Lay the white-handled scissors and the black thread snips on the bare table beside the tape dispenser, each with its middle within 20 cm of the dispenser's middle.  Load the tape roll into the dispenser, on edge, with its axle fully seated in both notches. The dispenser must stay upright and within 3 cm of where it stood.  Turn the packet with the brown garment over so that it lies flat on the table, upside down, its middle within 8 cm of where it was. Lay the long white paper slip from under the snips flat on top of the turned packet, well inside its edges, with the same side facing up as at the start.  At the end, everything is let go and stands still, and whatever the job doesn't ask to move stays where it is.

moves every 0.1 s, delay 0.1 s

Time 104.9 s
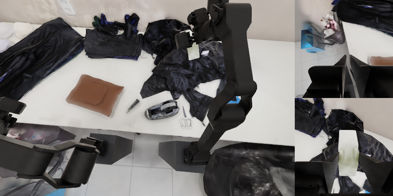C568 R556603362494583555596489526043 L380610264452587514528500596009

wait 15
R495501502500499500490
R477505506501495500490
R451510509502490500490
R425515510502485500490
R406520506502481500490
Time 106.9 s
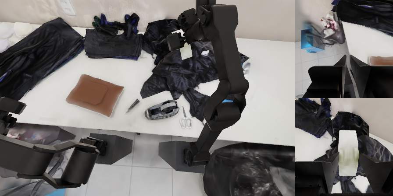C568 R543605364489582556593488535043 L380610264452587514528500596009

R389522498503478501490
R376524485504475501490
R369527470504474501490
R371527456503474502490
R377528443503475502490
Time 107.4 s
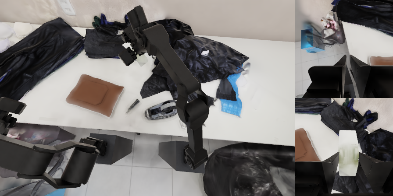C568 R484618357466579551571486569043 L380610264452587514528500596009

R389526435503477502490
R405523432502479502490
R424520436502483502490
R447515450501487502490
R469509469501492501490
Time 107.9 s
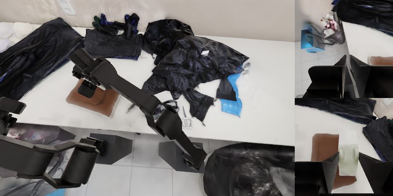C568 R435630326447576538542485589043 L380610264452587514528500596009

R489503488
R498501498
hold
hold
hold
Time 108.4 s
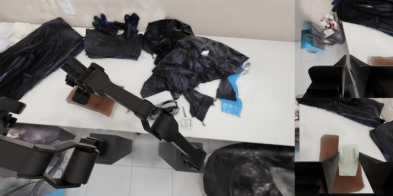C568 R430632321445576536538485591043 L380610264452587514528500596009

hold
R500505499
R499512499
R499512500499500500490
R499512499
R499513499499500499490
R499514499
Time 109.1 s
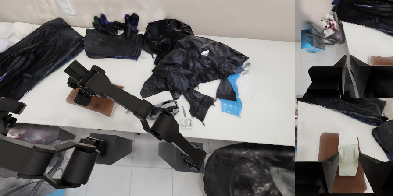C568 R430637320446576535538485591043 L380610264452587514528500596009

R499512499
R499514498
R499513499
R499512500499500499490
R499513499
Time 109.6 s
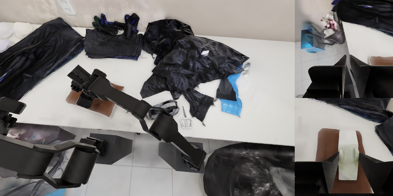C568 R429643320446577535538485591043 L380610264452587514528500596009

R499512499
R500513499
R499514499
R500511500499500499490
R499505499499500499520
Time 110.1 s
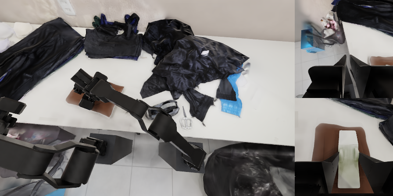C568 R429649319447577534538486592043 L380610264452587514528500596009

R499500500500500500520
R501502500500501500519
hold
hold
hold
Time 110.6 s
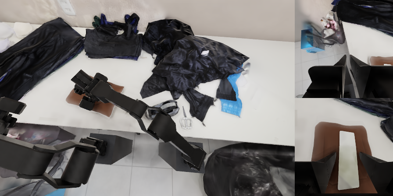C568 R429650319447578534538486592061 L380610264452587514528500596009

hold
hold
R501494500500500500508
R500487499500500500508
R501484499500500500505
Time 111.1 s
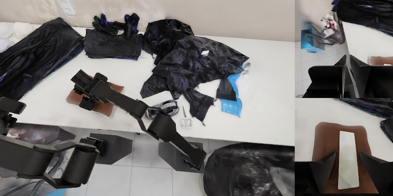C568 R429649319447578534538486592067 L380610264452587514528500596009

R501484499
R500489499
R502489499
R504487498
R506486497
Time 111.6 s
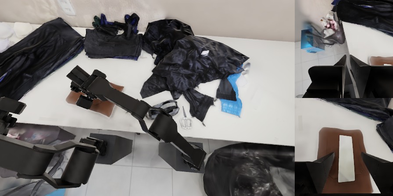C568 R430642318447578534538486592070 L380610264452587514528500596009

R505486497
R505487497
R505487497
R503490498
R503490497
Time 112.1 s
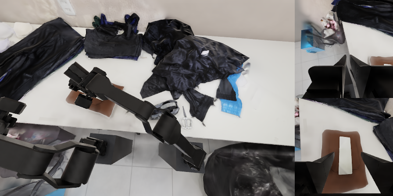C568 R432635317447578534538486591070 L380610264452587514528500596009

R504489497
R505487497
R505486497
R506486497
R504486496
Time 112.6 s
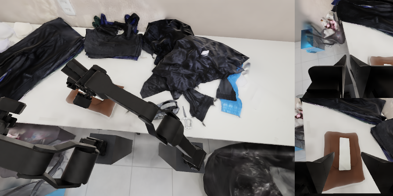C568 R434630316447578534538486591070 L380610264452587514528500596009

R505486497
R503491498
R501496499
hold
hold
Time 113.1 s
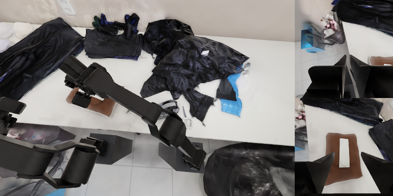C568 R436625315447578534538486591070 L380610264452587514528500596009

hold
hold
hold
hold
hold
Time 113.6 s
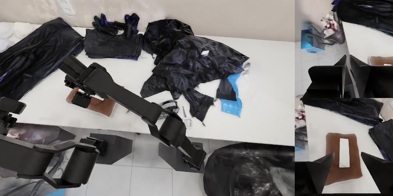C568 R436625315447578534538486591070 L380610264452587514528500596009

hold
hold
hold
hold
hold
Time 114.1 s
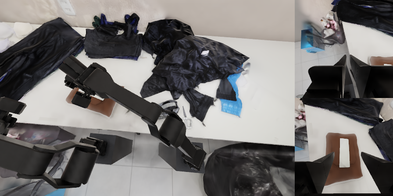C568 R436625315447578534538486591070 L380610264452587514528500596009

done
